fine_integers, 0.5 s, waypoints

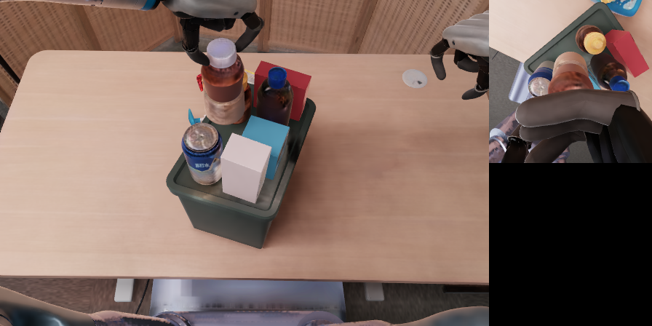R 400 -326 410, -19 7 -98, 86 49 -13, 41, tips -28 92 114, -46 129 133, -46 75 91, -54 66 71, -70 67 55. L 377 39 489, -9 -6 -99, 50 -87 1, 40, tips -4 91 120, 12 128 140, 18 75 88, 38 80 89, 57 85 83. Camera -1 -4 860, 48 1 -87, 3 -100 0
40016,-32573,40975,-14823,-25324,495,4067,-2755,9186,11442,-4560,12884,13332,-4585,7498,9103,-5424,6641,7128,-6977,6738,5513,37666,3885,48928,29930,8009,-1640,4012,-409,9122,12050,1208,12822,13972,1834,7499,8777,3785,7964,8886,5655,8496,8349

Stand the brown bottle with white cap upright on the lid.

39997,-32584,40991,-14820,-25327,515,4388,-2740,9214,11407,-4560,12885,13333,-4585,7498,9103,-5424,6641,7128,-6977,6738,5514,37533,3947,47583,29947,8020,-1729,0,-405,9109,12066,1210,12798,13969,1834,7499,8776,3779,7959,8872,5652,8493,8343
